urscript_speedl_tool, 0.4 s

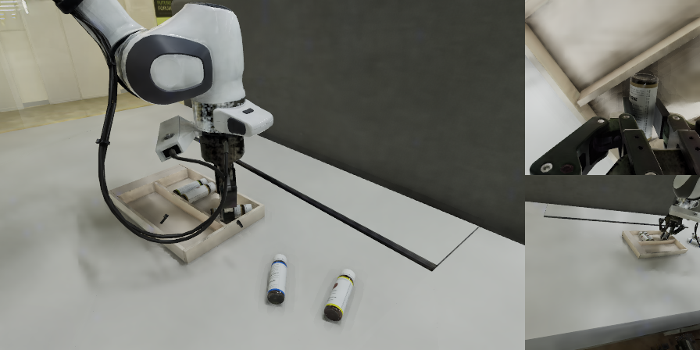R -74 338 519, 0 100 0, -20 0 98, 24. Camera 356, -1 45 89, 100 2 0

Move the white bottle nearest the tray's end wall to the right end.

speedl(in_tool([0.000, 0.001, -0.001, 0.00, 0.00, 0.01]), a=5)
rq_move(138)
